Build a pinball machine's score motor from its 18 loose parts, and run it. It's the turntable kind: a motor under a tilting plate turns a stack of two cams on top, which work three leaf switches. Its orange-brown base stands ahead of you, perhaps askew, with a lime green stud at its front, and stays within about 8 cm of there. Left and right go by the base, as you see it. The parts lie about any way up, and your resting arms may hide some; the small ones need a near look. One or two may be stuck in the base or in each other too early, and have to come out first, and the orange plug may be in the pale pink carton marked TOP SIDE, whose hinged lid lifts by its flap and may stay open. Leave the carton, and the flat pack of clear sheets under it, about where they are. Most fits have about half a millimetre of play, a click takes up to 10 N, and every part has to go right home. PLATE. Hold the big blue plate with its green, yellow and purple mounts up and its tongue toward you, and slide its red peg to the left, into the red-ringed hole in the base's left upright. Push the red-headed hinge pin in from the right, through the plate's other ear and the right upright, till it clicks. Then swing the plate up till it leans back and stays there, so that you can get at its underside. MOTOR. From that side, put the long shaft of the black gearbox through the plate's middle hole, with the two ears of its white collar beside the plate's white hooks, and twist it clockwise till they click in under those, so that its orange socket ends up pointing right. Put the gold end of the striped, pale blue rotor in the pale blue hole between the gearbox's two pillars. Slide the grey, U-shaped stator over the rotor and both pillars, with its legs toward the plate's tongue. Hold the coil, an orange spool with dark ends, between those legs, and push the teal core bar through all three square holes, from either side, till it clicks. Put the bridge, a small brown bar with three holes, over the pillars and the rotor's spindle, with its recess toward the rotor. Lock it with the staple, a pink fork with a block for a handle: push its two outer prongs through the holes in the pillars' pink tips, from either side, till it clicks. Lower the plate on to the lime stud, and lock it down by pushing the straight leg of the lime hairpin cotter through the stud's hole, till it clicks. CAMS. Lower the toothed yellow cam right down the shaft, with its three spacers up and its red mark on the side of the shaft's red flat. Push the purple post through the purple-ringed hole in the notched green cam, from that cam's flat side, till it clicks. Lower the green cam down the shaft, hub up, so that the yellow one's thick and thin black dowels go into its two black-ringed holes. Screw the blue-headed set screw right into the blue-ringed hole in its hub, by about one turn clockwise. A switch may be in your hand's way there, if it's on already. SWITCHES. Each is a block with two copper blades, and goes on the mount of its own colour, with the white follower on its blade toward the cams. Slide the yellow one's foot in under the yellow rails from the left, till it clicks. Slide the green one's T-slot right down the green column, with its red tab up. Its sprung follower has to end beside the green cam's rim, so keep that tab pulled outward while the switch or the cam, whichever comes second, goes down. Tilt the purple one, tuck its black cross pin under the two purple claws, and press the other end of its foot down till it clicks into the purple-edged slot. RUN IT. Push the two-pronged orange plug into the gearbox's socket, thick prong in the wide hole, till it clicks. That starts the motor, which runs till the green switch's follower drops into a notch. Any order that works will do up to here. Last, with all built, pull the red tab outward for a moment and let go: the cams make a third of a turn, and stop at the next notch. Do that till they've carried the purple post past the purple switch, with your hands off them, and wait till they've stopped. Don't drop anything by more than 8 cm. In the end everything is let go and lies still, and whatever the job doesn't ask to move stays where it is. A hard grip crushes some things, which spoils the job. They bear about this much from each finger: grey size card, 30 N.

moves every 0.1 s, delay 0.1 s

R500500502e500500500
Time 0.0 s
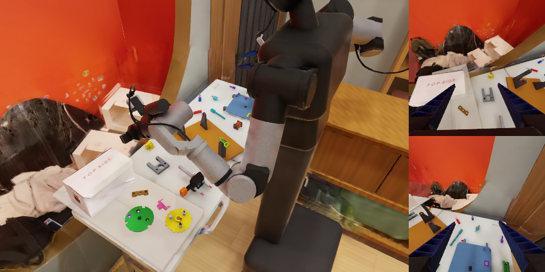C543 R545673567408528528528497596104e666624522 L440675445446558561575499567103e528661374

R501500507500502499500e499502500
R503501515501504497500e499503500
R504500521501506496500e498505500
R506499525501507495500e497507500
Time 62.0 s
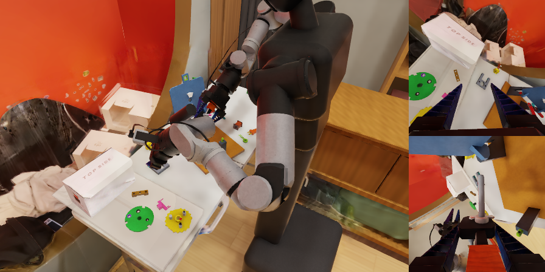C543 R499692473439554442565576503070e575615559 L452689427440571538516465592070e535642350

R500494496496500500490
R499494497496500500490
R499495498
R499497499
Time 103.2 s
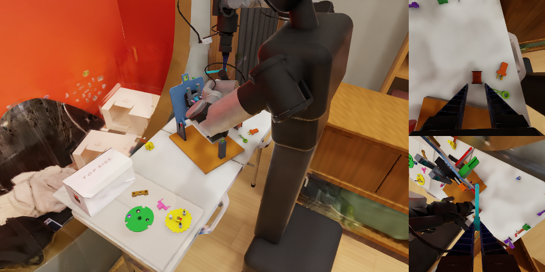C543 R524669536489594469496531595013e591603566 L542726515533587538575500434041e504651428

R492502486501462511490
R489507483501462510490
R485510479500473506490 Le495494503
R484512479500485501490 Le495494503
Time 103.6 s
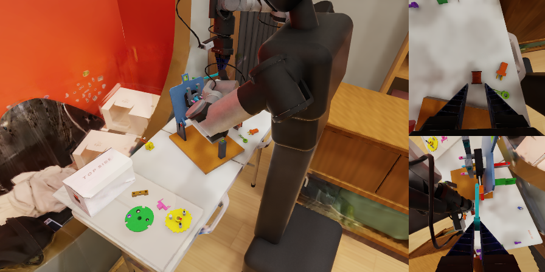C543 R519670530492593465443525579013e586607565 L542726515533587538575500434041e504651428

R487508485500493500490
R492503492
R496501498
hold
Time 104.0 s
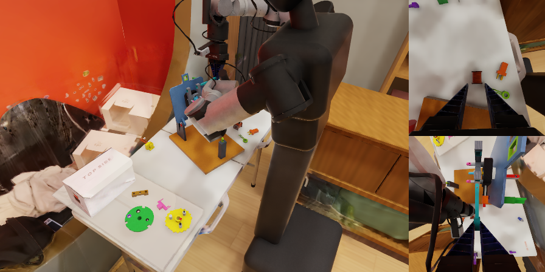C543 R515673525494593464436524572013e580610562 L542726515533587538575500434041e503650428

hold
hold
hold
L502506502
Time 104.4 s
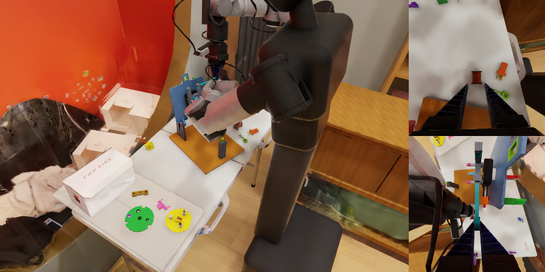C543 R514673525494593464436524573013e579610562 L542726515533587537575500434041e503650429

L505512505
L508517506
L508520506
L505516504
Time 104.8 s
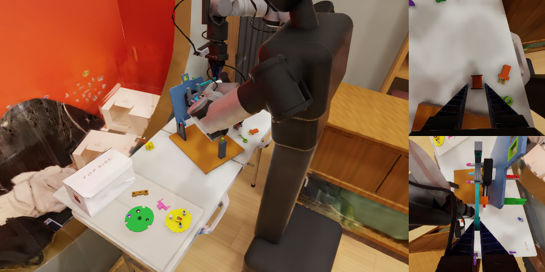C543 R514673525494593464436524573013e579610562 L544731517533587538575501434041e506651431

L503511503
L502506502
L502503500e498496505
L502502500500500500460e497496504
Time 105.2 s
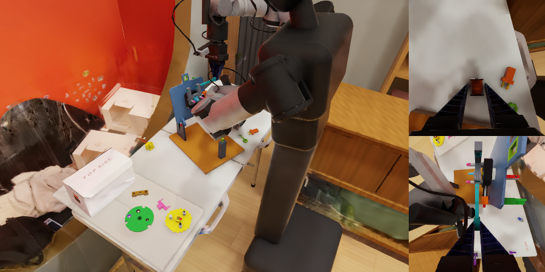C543 R514673525494593464436524573013e579610562 L546735518533587538575500434041e508652433

L499501500500501501460
L499500500499500500473
L499500500499500500475
L500501500500500500475
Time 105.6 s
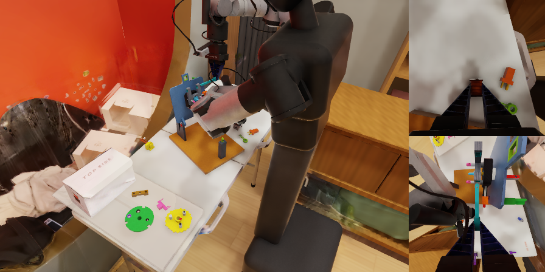C543 R514673525494593464436524573013e579610562 L546735518533587537575500434025e507651434

L500501500500500500475
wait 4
L500492499
L500484499
L492463500505502504490
L484447498509504507490
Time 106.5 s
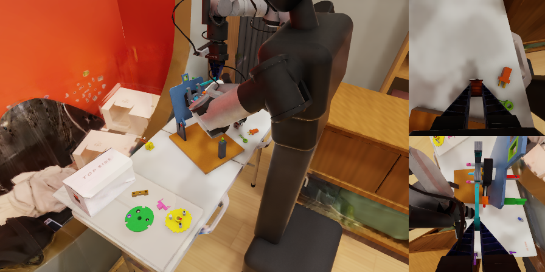C543 R514673525494593464436524573013e579610562 L545731517532587537575501434025e505649432

L481438495513506510490
L480436493516507511490
L481436491518508513490
L480435491520508514490
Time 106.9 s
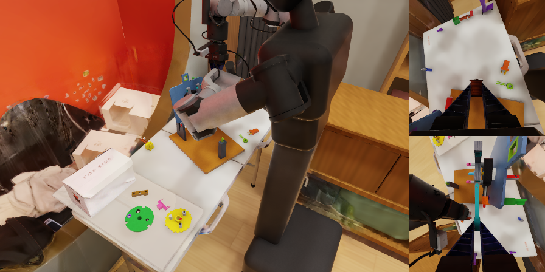C543 R514673525494593464436524573013e579610562 L535707515522583551568525431025e493642421

L481435492521508516490
L478437493522507517490e490490459
L475442493522506518490e495493458
L470445494522504520490
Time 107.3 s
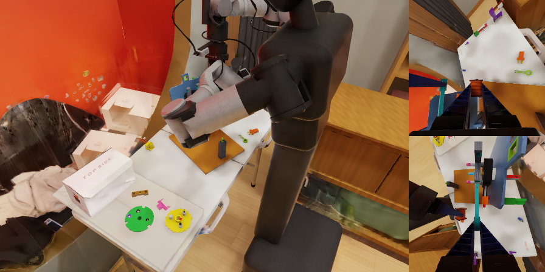C543 R514673525494593464436524573013e579610562 L524682512509568573550560438026e487635405

L464452495520503522490
L459459496518502524490
L453473496515501523490
L453484496513501521490
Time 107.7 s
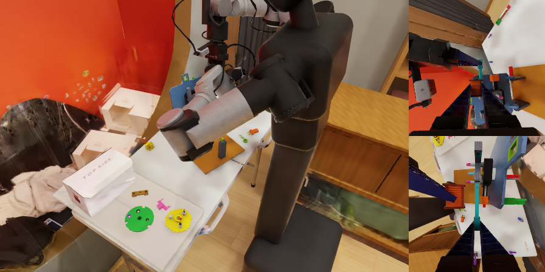C543 R514673525494593464436524573013e579610562 L507663511493544589522588458026e487631389

L460499496509501515490
L470509496506502510490
L483511496503501505490
L492512496501500502490
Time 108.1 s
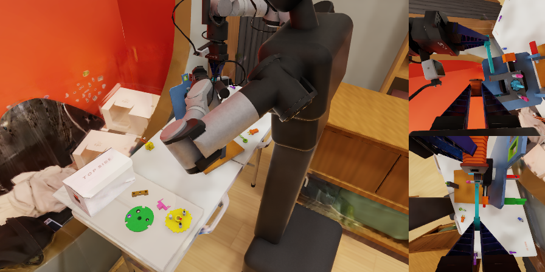C543 R514673525494593464436524573013e579610562 L492662510488531594502595469026e490632380

L500505499e506508497
hold
L501498501
L502498501
